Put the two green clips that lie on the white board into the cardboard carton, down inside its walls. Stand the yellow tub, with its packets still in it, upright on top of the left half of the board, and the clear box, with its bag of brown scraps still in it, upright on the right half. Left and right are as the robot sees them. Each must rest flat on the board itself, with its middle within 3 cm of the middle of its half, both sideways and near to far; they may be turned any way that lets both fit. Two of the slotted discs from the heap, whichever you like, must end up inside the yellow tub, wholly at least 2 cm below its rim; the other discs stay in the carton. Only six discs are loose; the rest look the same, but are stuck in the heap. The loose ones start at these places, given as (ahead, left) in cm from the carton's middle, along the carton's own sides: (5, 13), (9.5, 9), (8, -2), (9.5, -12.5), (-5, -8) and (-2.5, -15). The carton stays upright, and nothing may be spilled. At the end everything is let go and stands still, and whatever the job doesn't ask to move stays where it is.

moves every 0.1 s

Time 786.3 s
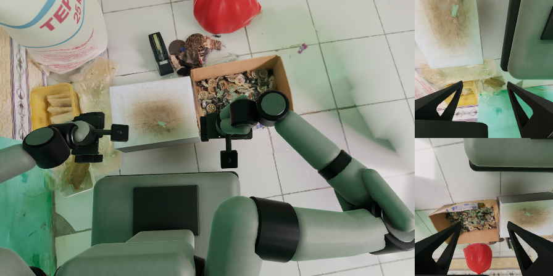C580 R513681285502600501400502495089e575614230 L422684278501600495505495400089e369595227

R498500501e500501501
R493501505501501503500e498504503
R486502510501501507500e497507506
R476503515501502511500e494510510
R467504518500501514500e491513515
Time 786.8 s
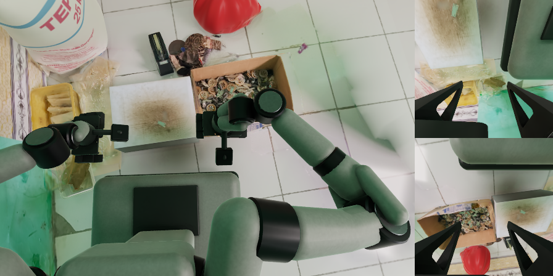C580 R507684287492600498400492498089e573617233 L422684278501600495505495400089e369595227

R459503520501501516500e488514519
R452503520501499517500e485513523
R443504517500497517500e481512527
R438505515500495517500e476511532
R432504511501493516500e472507535
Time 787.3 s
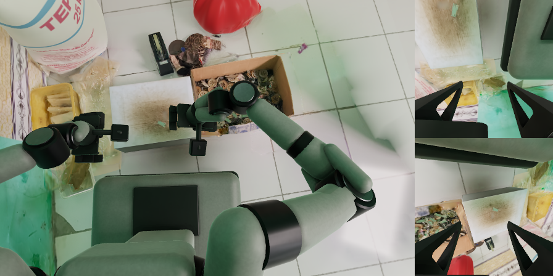C580 R481690292465593493407464496089e564622245 L422684278501600495505495400089e369595227

R431506505501490513500e467502537
R432507498501487511500e463498538
R436510493502485508500e459492538
R444514488503483504500e455487536
R454517486505481501500e453482533
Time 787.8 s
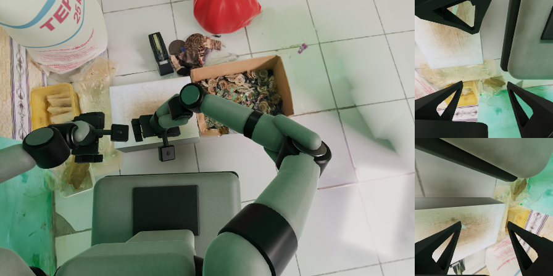C580 R453700285457589482415454474089e544620261 L422684278501600495505495400089e369595227

R466518488507480499500e451477529
R480519493508479496500e450474524
R492519501509478493500e449473519
R501516510511478492500e450472514
R508511517511478491500e453472509
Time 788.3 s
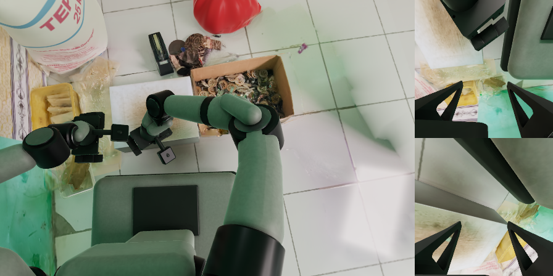C580 R451713283476595481427469439089e520608271 L422684278501600495505495400089e369595227

R512504524512480490500e456473504
R513498530512482490500e460475501
R512493532511483491500e464478498
R510489532510485492500e469482497
R506487527508488493500e476486496
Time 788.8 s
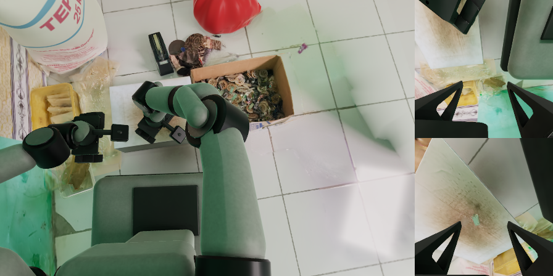C580 R460712298496600496444495417089e503598270 L422684278501600495505495400089e369595227

R502489520505491495500e482490497
R500493511503494497500e488494498
R499496503501497499500e495496499
R498498499
R497498499
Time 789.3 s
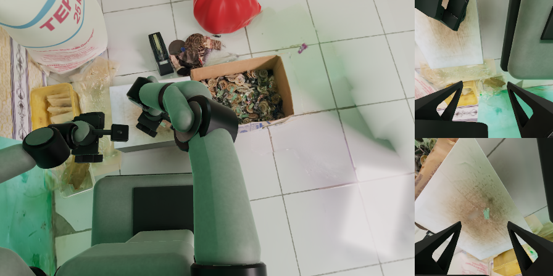C580 R461710302500600501449501414089e498596269 L422684278501600495505495400089e369595227

R498498499
R498499499
R498499500
R498499499
R498499499
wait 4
R500503499500500500495
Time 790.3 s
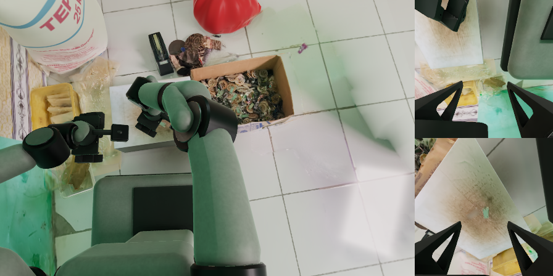C580 R460710302500600500450500413088e498596269 L422684278501600495505495400089e369595227

R500506499500500500495
R500508499500499500490
R501510499500499500490e508512503
R501510498499499500490e509513503
R503511497499500499490
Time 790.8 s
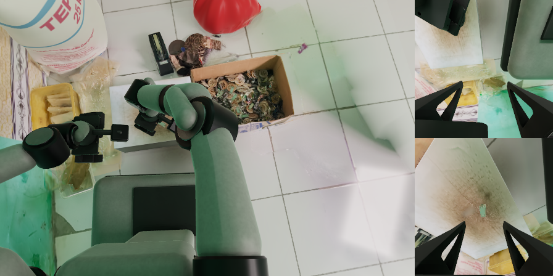C580 R457712301498600500453499412070e499599270 L422684278501600495505495400089e369595227

R508511497500500498490
R506509499500500498490
R505509500501500499490
R505509500501500499490
R503508501500501499490
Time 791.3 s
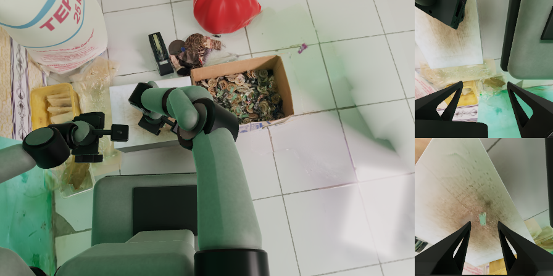C580 R459716301499600500453499412049e499602270 L422684278501600495505495400089e369595227

R503507501500501499490e505509501
R503506501501500499490e506508501
R502505498500500499490
R504505498500500499490
R504504499500501499493
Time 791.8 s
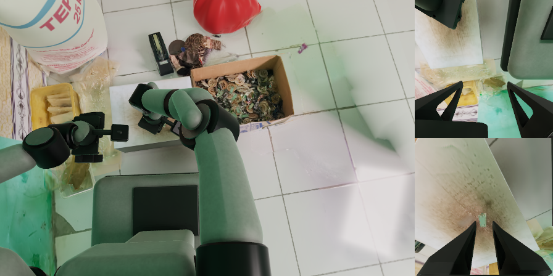C580 R458718301498600500454499411030e500605271 L422684278501600495505495400089e369595227

R504503499500501499490
R504503500500501499490
R504502501500501499490
R504502500500501499490
R504502500500500499492
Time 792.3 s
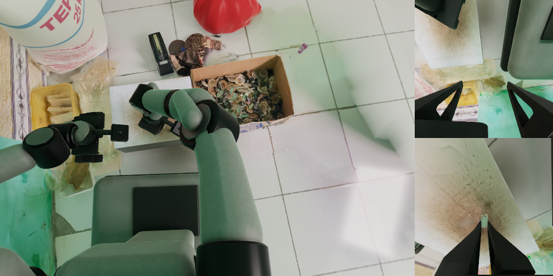C580 R458718301498600500454499411011e500605271 L422684278501600495505495400089e369595227

R503501500
R503501500
R502501500
R502501500
R502496500
R502492500
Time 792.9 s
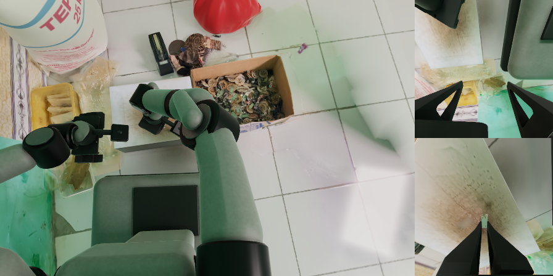C580 R459718301499600500454499411010e501604270 L422684278501600495505495400089e369595227

R502478501501504499500
R499465502501507499500
R498452504501511500500
R500446506502515500500
R502446505502516500500
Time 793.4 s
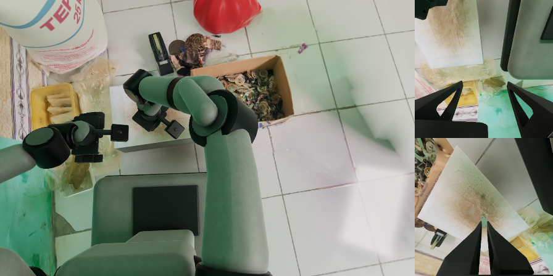C580 R460699300500600499437499422010e505591270 L422684278501600495505495400089e369595227

R502449505502516500500
R501470504501509500500
R500489504
R498499500
R498499499
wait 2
R498501505501504502500e503503501
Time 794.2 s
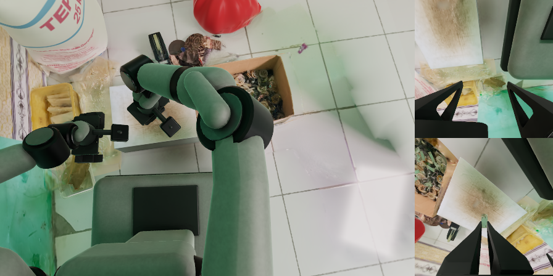C580 R460689301499600500429500430010e510584268 L422684278501600495505495400089e369595227

R496506522502515509500e515513504
R502513548505531516500e530527507
R529523570506548517500e543539505
R568538575504559512500e551547500
R607555563500565506500e552552493
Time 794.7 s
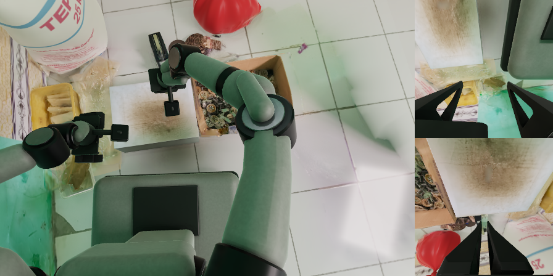C580 R472698331481597517402482493010e524598270 L422684278501600495505495400089e369595227

R636567537496566500500e550550486
R590546510495538498500e529529489
R585542493494533496500e523525488
R579538489494535497500e521524488
R573532486495529496500e518519489
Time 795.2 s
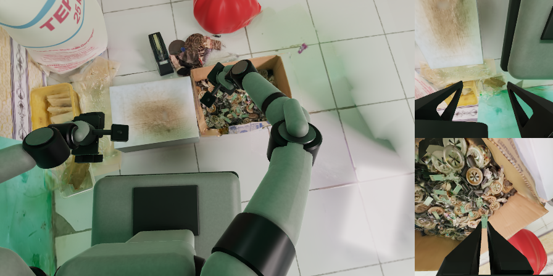C580 R519721337498598517423488563010e539614265 L422684278501600495505495400089e369595227

R548521485496514495500e511509493
R511504497499504499500
R491496506
R493496505
R498498503
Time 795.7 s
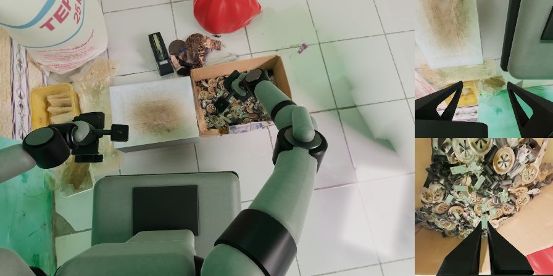C580 R529725334503599514429492570010e542616263 L422684278501600495505495400089e369595227

R498498503
R498498502
R499498502
hold
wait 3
R500507503e496507502
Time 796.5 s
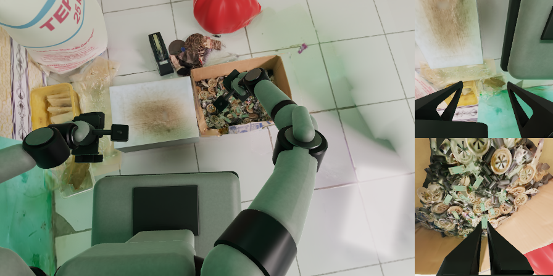C580 R529725335503599515429491570010e542617263 L422684278501600495505495400089e369595227

R500523505501499499500e488522504
R499540498e482533504
R495544484497499502500e485531501
R493527485497499502500e492517499
R495508495
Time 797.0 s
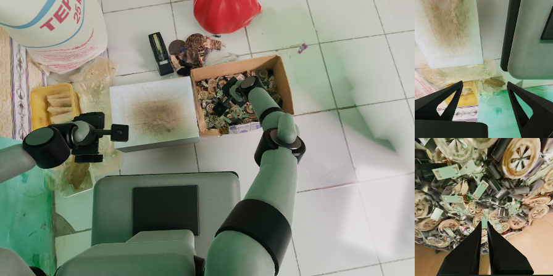C580 R529738333504599514429493570010e536627264 L422684278501600495505495400089e369595227

R497498503
R499499502
hold
hold
hold
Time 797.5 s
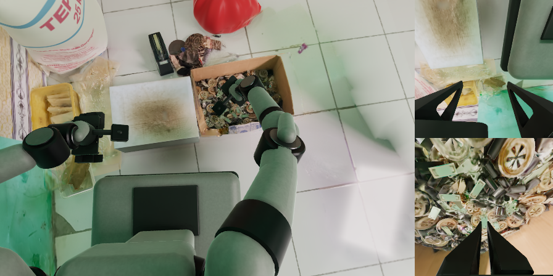C580 R529737334504599515429492570010e536627264 L422684278501600495505495400089e369595227

hold
hold
R499500499500500501520
R500500499500500501520
R500500499500500500512
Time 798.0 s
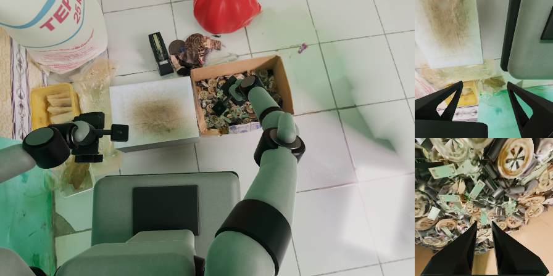C580 R528737334503599515428492569028e536627264 L422684278501600495505495400089e369595227

hold
hold
hold
hold
R501492500
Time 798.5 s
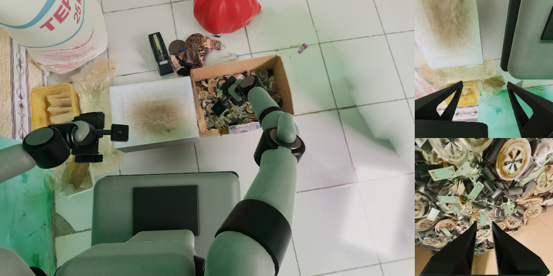C580 R527737334502599515428491569028e537625264 L422684278501600495505495400089e369595227

R501483501
R504461502500501499527
R509445502500501498527
R511441504501501498515
R511446505
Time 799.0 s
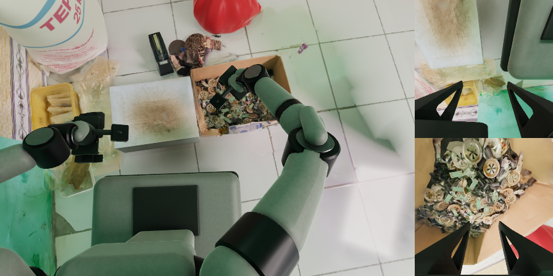C580 R525716335501599515428490569055e546612261 L422684278501600495505495400089e369595227

R509458501
R506465500
R506481499
R505495499
R504501498
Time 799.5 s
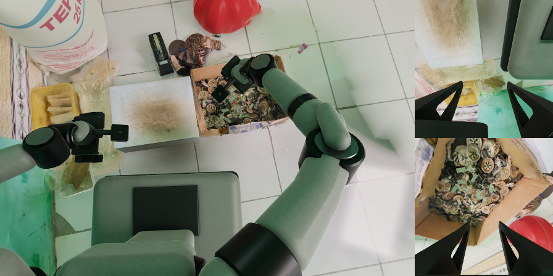C580 R526704336502599516428490569055e550603259 L422684278501600495505495400089e369595227

R504501498
R504501498
R504501498
R503501499
R502501499
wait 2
L499501503501501500500e500500501
L498505510503502501500e501501502
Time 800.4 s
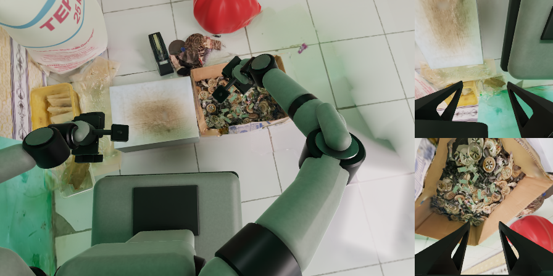C580 R527704335503599516428491569055e550603259 L422684279501600496505496400089e369595227

L494511520506505502500e503503505
L492516529510509502500e504503508
L491518536512511503500e505503510
L489520541513514505500e507505513
L489522544514518505500e509505515
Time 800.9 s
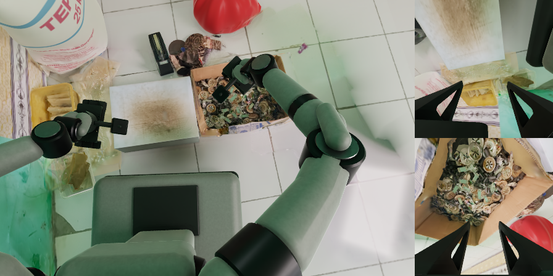C580 R527704335503599516428491569055e550603259 L417694295495599514485513402089e372597232

L489524542514521506500e510504516
L487524539513523507500e512504517
L488523536511526507500e513503517
L486523531509528508500e514502518
L484522524507529509500e515501518
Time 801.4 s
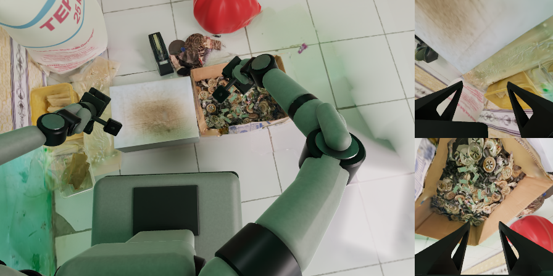C580 R527704335503599515428491569055e550603259 L408708311494594534442524422089e377599240

L483521518503529509500e516501517
L479517513500529509500e516500517
L474513509498527510500e516498515
L471510505496525510500e516498514
L470505504495523510500e516498513
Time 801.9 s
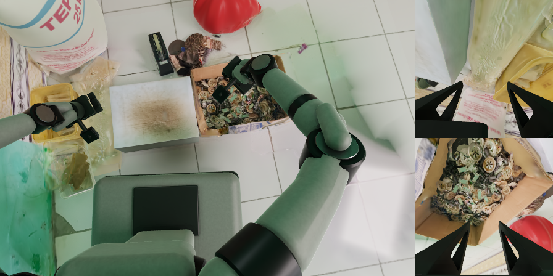C580 R527704335503599515428491569055e550603259 L394717314495595532409509459089e385599248

L470500502494519509500e514497511
L472496502493515508500e513497509
L475494502494512508500e511497508
L481494502496508506500e508498505
L490496501497505503500e505499503
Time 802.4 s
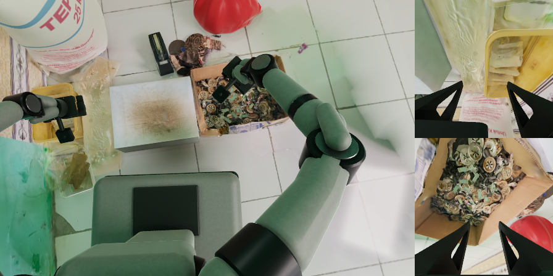C580 R527704335503599515428491569055e550603259 L381716313489597523403494479089e389598252

L496498501499503501500e502499502
hold
hold
hold
hold
L499506505e502508503
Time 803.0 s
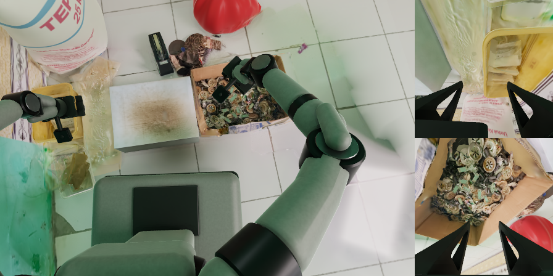C580 R527704335503599515428491569055e550603259 L380715314489597523402493481089e390600252

L498524512501499501500e506527508
L498541510500497500500e509543510
L501546494496498499500e508541507
L502528488496499499500e504522502
L501509494
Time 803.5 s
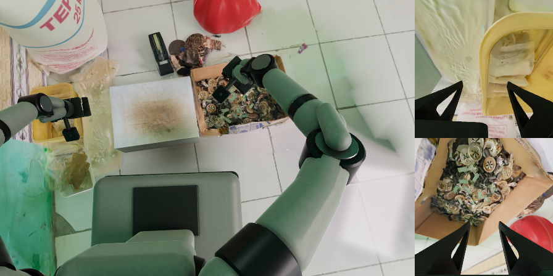C580 R527704335503599515428491569055e550603259 L379729316487597522403492479089e393612255

hold
L500499501
L500499501
hold
L500500500500499499460
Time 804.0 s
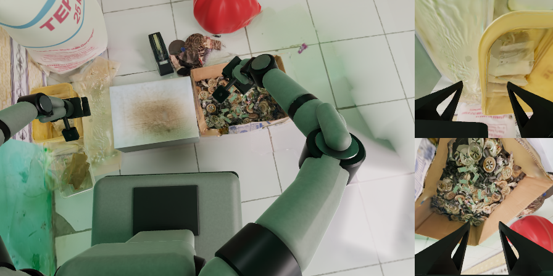C580 R527704335503599515428491569055e550603259 L379729316487597522403492479081e393612255

L500500500500499499460
L500500500500500500460
L501500500500500500460
L500500500500500500462
L500500500500500500479
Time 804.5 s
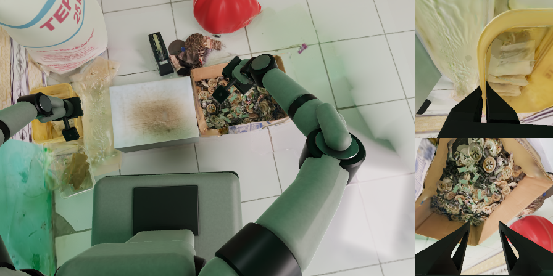C580 R527704335503599515428491569055e550603259 L379729316488597523403493478003e393612255

hold
hold
hold
L501493500
L501486500
L499468502
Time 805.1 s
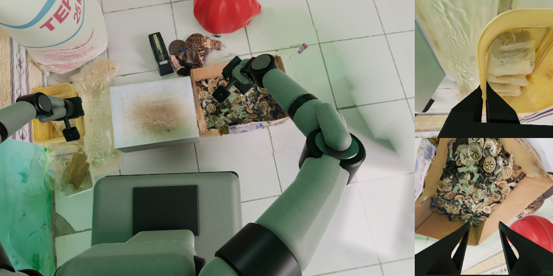C580 R527704335503599515428491569055e550603259 L381726316489597522402494479003e392608254

L496454503
L495443505
L496439505
L497444504
L497451503
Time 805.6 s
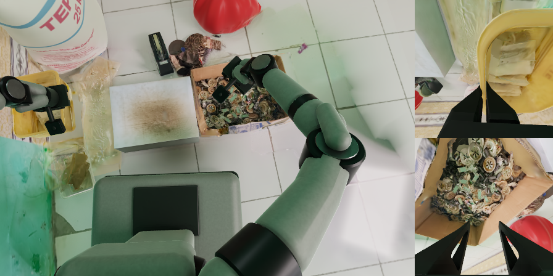C580 R527704335503599515428491569055e550603259 L381700317489597523403494478003e387590248

L497461501
L498467500
L498481500
L498492500
L498500499
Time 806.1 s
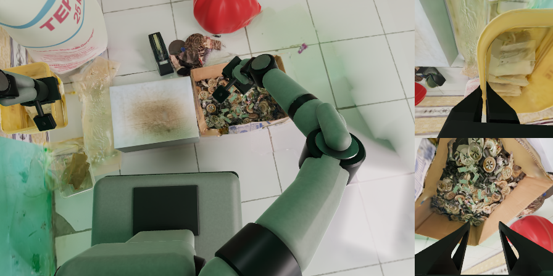C580 R527704335503599515428491569055e550603259 L381690317488597523403493478003e388583245

L498500499
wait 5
L516501505501501500498e504500504
L560504514503503499498e514500513
L615505519505506497498e527501523
L655504508503508496498e539500529
L601500500501505497498e526500519
